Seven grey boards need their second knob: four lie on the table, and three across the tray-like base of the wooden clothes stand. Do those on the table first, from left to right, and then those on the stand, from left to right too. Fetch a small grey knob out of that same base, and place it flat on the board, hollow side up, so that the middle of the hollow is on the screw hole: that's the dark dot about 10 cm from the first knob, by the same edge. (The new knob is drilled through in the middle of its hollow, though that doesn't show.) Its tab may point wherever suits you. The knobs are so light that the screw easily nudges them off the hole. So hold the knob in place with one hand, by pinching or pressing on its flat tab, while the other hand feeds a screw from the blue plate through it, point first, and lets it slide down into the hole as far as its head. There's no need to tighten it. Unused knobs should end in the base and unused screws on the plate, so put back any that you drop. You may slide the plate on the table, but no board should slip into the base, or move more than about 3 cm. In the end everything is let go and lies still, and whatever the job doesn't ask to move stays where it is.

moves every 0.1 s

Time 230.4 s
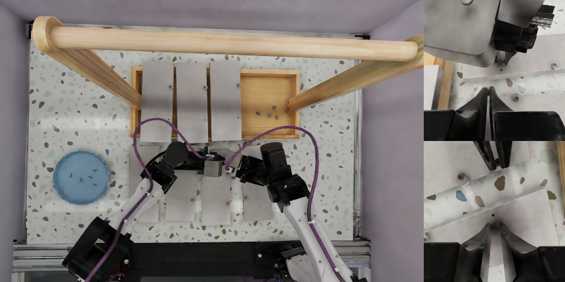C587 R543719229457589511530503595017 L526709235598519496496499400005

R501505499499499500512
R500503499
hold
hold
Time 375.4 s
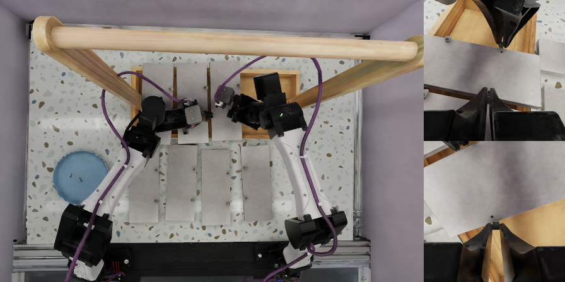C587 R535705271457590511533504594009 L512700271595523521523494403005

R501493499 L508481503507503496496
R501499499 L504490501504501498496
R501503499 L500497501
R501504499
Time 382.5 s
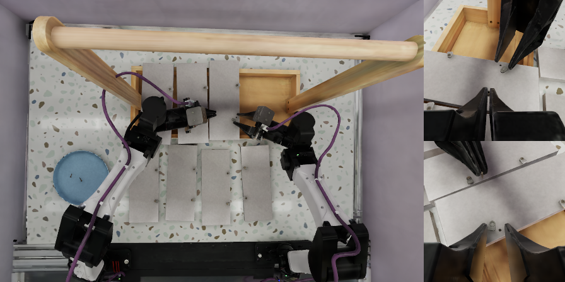C587 R531704269411527538540502592022 L513696271596519520521498402005

R501497501500498503500
R501498501500498503500
R501499500500498502500
hold
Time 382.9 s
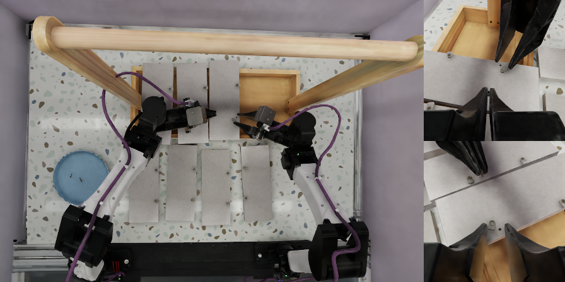C587 R531704269411526537539503592022 L513696271596519520521498402005

R500497501
R499496501
R500497502
R500497503
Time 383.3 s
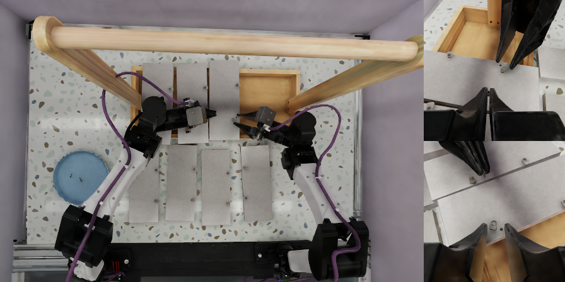C587 R531704268410525536537503593022 L513696271596519520521498402005

R500497503
R500497503
R499497502
R498497501
R498498500500502500500
R498499499500504500500
R497499498500505500500
R497500496500506499500
R497502493500506499500
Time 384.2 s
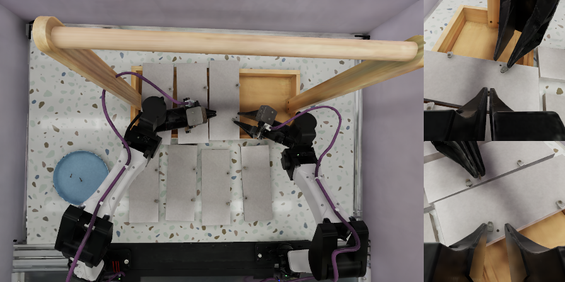C587 R531704269411524539541503591022 L513696271596519520521498402005

R497501492500507499500
R497498493501506499500
R497495494501506499500
R497495495501505499500
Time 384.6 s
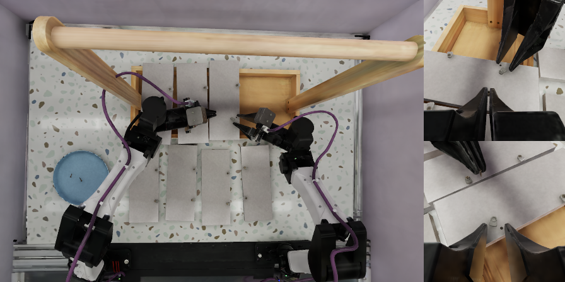C587 R531705268413525542544504590022 L513696271596519520521498402005

R498496495501504499500
R498497495501503499500
R498498495501503499500
R498500495
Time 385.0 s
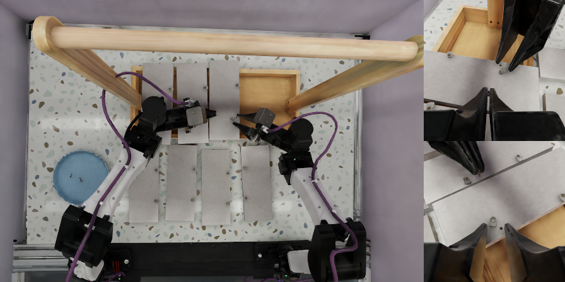C587 R531705269413525543546503589022 L513696271596519520521498402005

R498502494
R498503494
R498504494
R498504494
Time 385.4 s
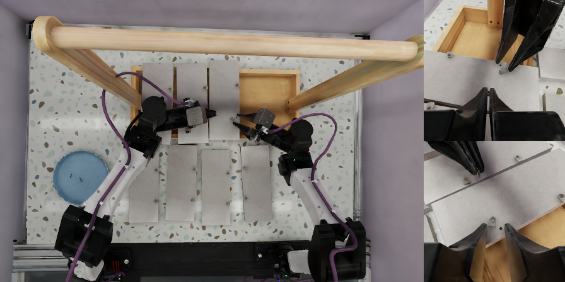C587 R531705269414524544546502589022 L513696271596519520521498402005

R498504494
R498504494
R498505494
R498504494
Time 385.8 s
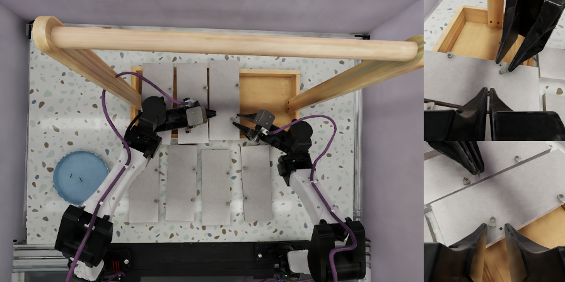C587 R531706269414524545547501588022 L513696271596519520521498402005

R498503494
R499503495
R500503496
R501503498
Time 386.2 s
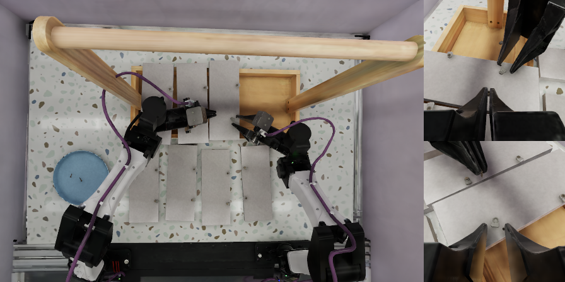C587 R530706268414524546547500588022 L513696271596519520521498402005

R501503498
R501503498
R501503498
R501503499
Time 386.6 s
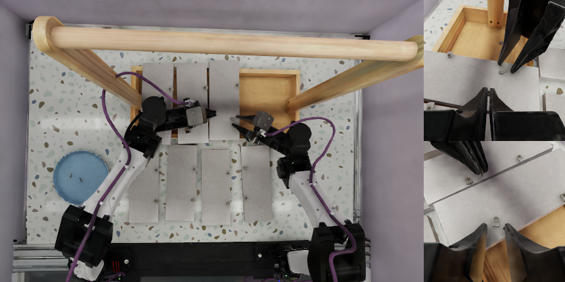C587 R530706267415525546547501588022 L513696271596519520521498402005

R500503499
R500503499
R500503499
R501503499
R500503499
R500503499
R499502499
R500501499
R500499499
R500497499
R500495500
R500494501
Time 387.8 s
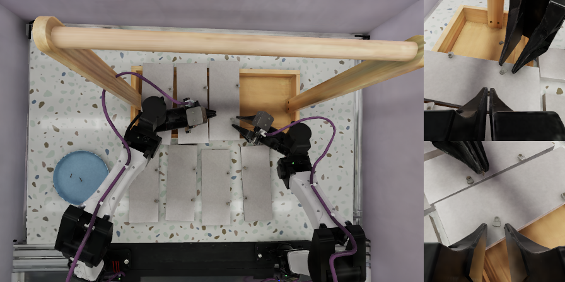C587 R530705267415525545547502588022 L513696271596519520521498402005

R500495503
R499495505
R500496507
R501498507
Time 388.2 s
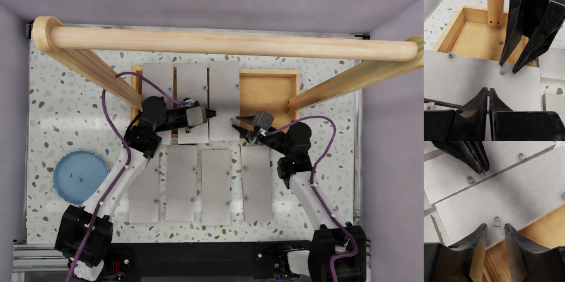C587 R530705267415526545547504588022 L513696271596519520521498402005

R501500507
R500501507
R500502507
R500503507
R500502507
R500502507
R500503507
R500503507
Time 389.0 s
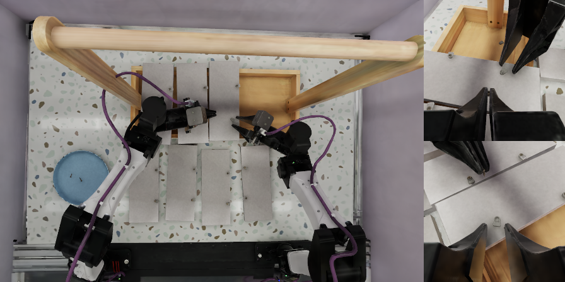C587 R530705267414526544547503588022 L513696271596519520521498402005

R500502506
R501502505
R502502503
R502502503
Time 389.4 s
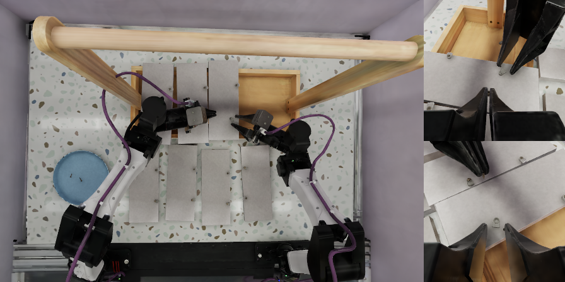C587 R529705268413524543545503589022 L513696271596519520521498402005

R502502502
R502502502
R502502501
R502502501
R502502501
R502502501
R502502501
R501502501
R501502501
R501502501
R501501501
R501500501
R501498501
R501496501
R501495501
R501494501
R500495502
R498495502
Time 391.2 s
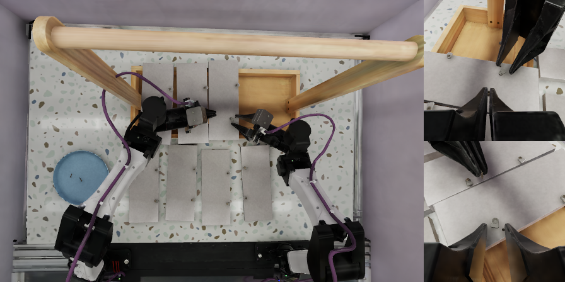C587 R530705268414525544546503589022 L513696271596519520521498402005

R498497502
R498499502
R498501501
R497502501
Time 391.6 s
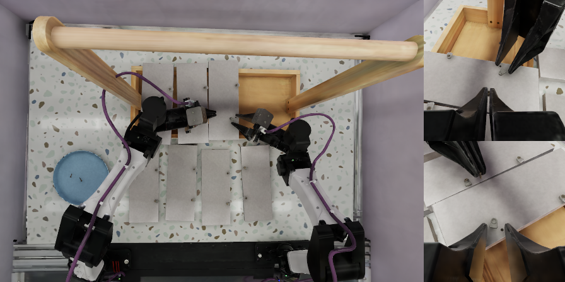C587 R530705269414525544546502589022 L513696271596519520521498402005

R497503501
R497504500
R497503499
R497503498
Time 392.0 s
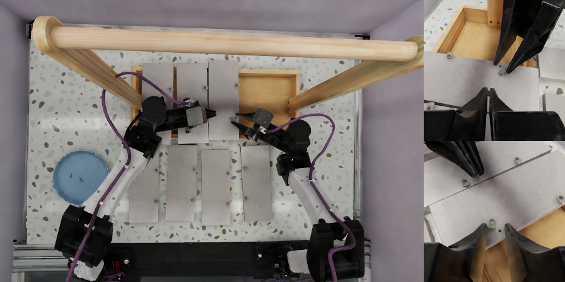C587 R530706269414524545547501588022 L513696271596519520521498402005

R497504498
R497503498
R497503498
R498503498
R499503498
R499503498
R499503498
R499503498
R499503498
R499503498
R499503498
R499503498
R499502498
R499501498
R499499498
R500496499
R499493499
R499491499
R499490499
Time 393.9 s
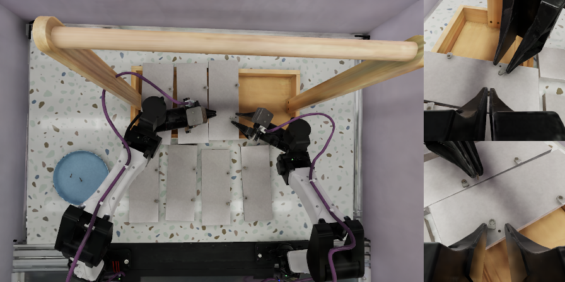C587 R530705270414525545547502588022 L513696271596519520521498402005

R499489499
R499489498
R499489498
R499489498
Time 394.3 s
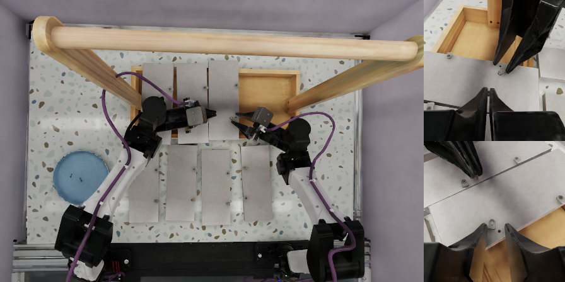C587 R530705270414525545547502588022 L513696271596519520521498402005

R499489498
R499489498
R499489498
R498490497502498501500
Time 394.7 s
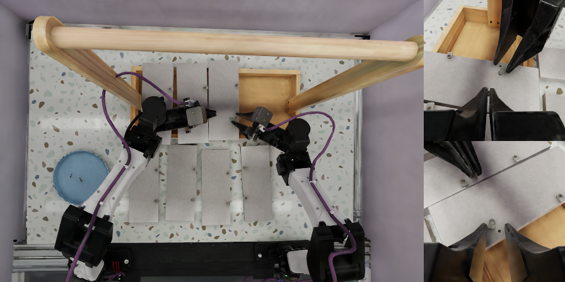C587 R530705269415527546548503587022 L513696271596519520521498402005

R497490497502497502500
R497491498503497502500
R497492499503497502500
R497492499503497502500
R497492499503497502500
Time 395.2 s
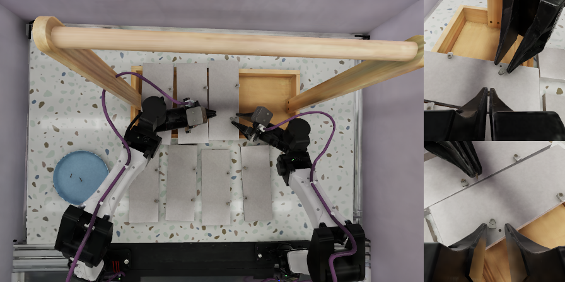C587 R530705269415527546548504587022 L513696271596519520521498402005

R498492499503498502500
R498492500503498501500
R499493501503499501500
R499493502504499501500
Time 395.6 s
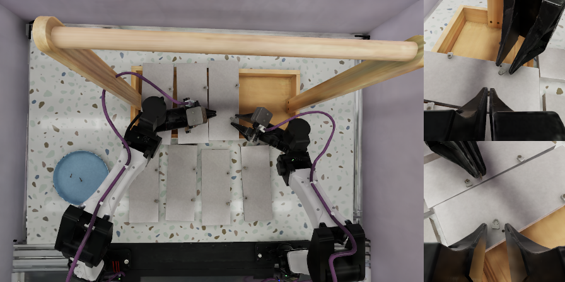C587 R529705268414527544547505588022 L513696271596519520521498402005

R500493502504500500500
R500494503504500500500
R501495503
R501497502
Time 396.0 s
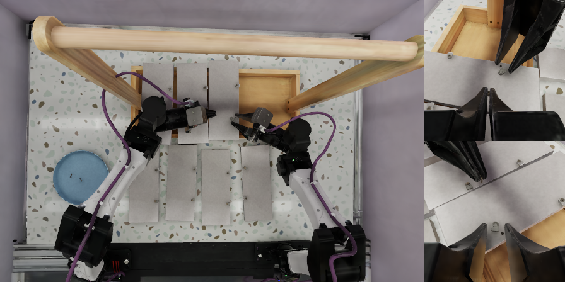C587 R529704269414525544546503589022 L513696271596519520521498402005

R501499501
hold
hold
hold
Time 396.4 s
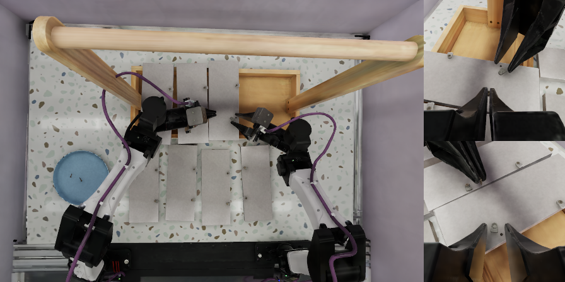C587 R529703269414525544546502589022 L513696271596519520521498402005

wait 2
R500502499
R500502498
R499503497
R499502497
R498503498
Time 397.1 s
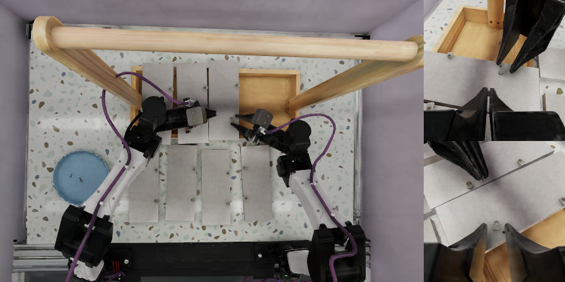C587 R529704268414525544546503589022 L513696271596519520521498402005

R498503500
R498505501
R498507501
R498508500
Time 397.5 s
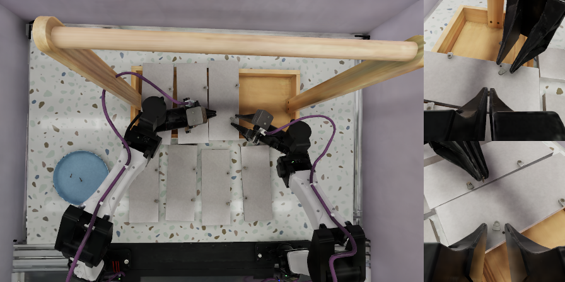C587 R529704268414524545546502589022 L513696271596519520521498402005

R498510500
R498511500
R498510500
R498511500
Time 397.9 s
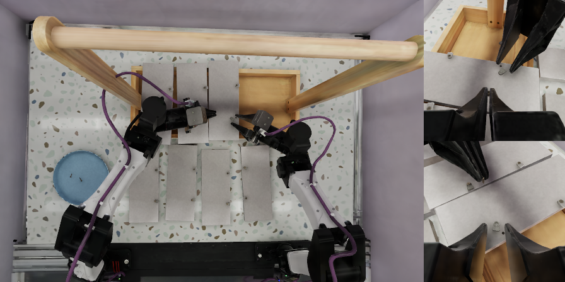C587 R529703268414524545546500589022 L513696271596519520521498402005

R499511499497501500500
R498511499497501500500
R498511499497501500500
R499510500497501499500
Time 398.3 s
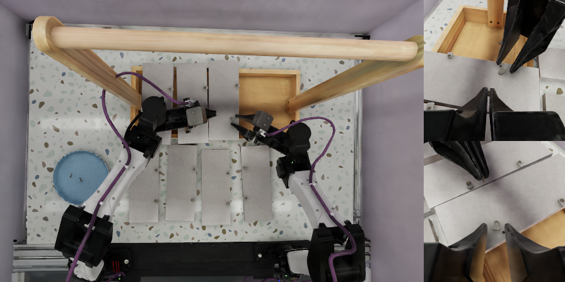C587 R529704268414524545547500588022 L513696271596519520521498402005

R500509501497501500500
R500505501
R500503500
R500503500
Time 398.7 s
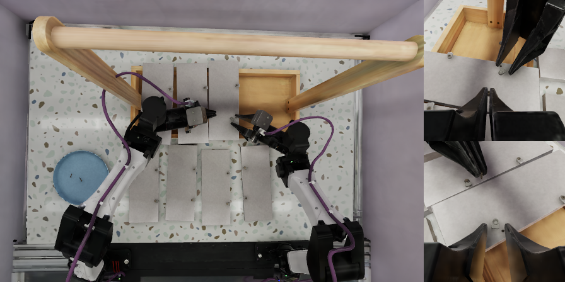C587 R529706268414524546547501588022 L513696271596519520521498402005

R500503500
R500503500
R500503499
R500502499
R500502499
R500502499
R500502499
R500502499
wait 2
R500502499498500499485
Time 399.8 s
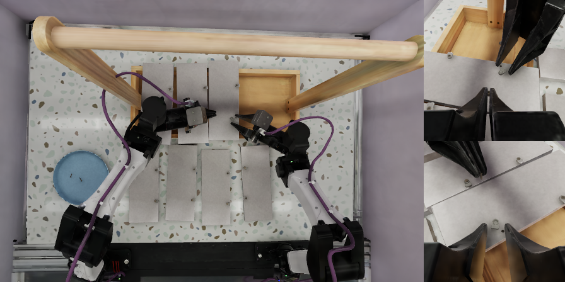C587 R529706268414524546547501588021 L513696271596519520521498402005

R500501500499500499485
R500502499499500500489
R499502498
R499501498
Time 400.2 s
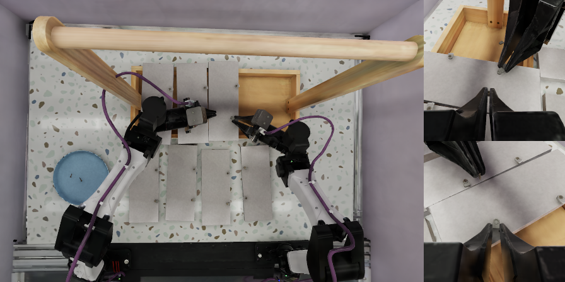C587 R529706269415524546548501588009 L513696271596519520521498402005

R500501498
R499501498
R499501498
R500500498
R500498498
R500495498
R499492498
R499491499
R500489499
R500488499
R500488500
R499489500
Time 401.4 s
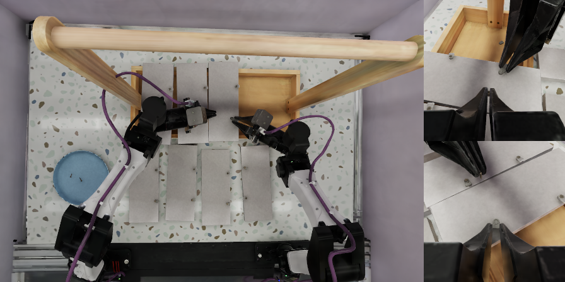C587 R529706268415525546548503588009 L513696271596519520521498402005

R499489501
R499489501
R499489501
R500489501
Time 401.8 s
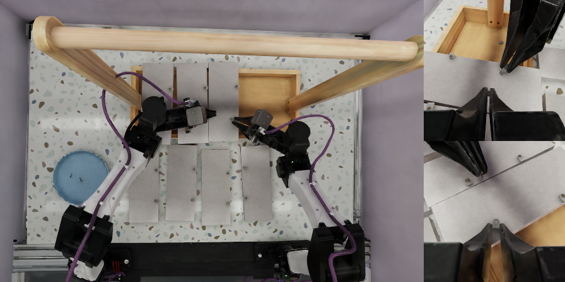C587 R529706268415526545548504588009 L513696271596519520521498402005

R500490502
R500490503
R500490504504500500500
R500490505504500500500
